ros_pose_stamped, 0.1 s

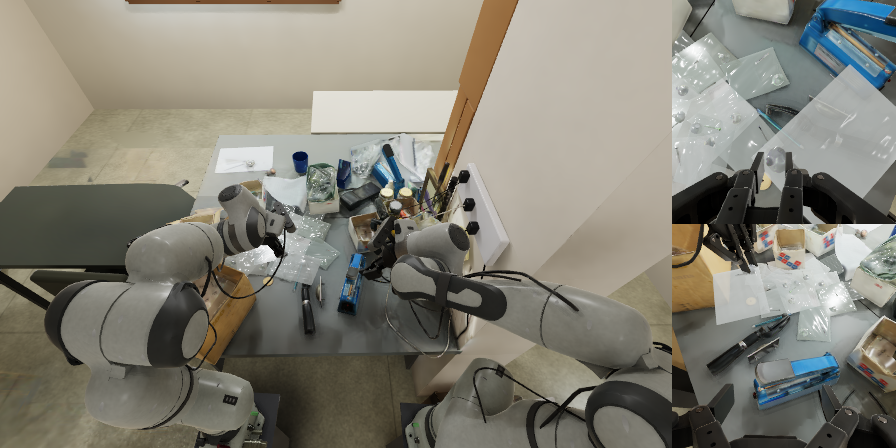R 415 -82 279, 29 53 -79, 87 -50 -1, 88. L 487 213 204, 12 -27 -95, -85 -52 4, 25. Camera -127 -9 1127, 63 3 -77, 6 -100 0
right_pose: {position: {x: 0.4152, y: -0.0823, z: 0.2787}, orientation: {x: -0.821, y: -0.471, z: -0.275, w: 0.166}}
right_gripper: {position: 0.0878}
left_pose: {position: {x: 0.4872, y: 0.2127, z: 0.2043}, orientation: {x: 0.864, y: -0.479, z: 0.120, w: 0.092}}
left_gripper: {position: 0.0246}

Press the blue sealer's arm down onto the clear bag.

right_pose: {position: {x: 0.4152, y: -0.0821, z: 0.2787}, orientation: {x: -0.822, y: -0.472, z: -0.274, w: 0.166}}
right_gripper: {position: 0.0882}
left_pose: {position: {x: 0.4796, y: 0.2300, z: 0.2302}, orientation: {x: 0.862, y: -0.485, z: 0.115, w: 0.092}}
left_gripper: {position: 0.0002}
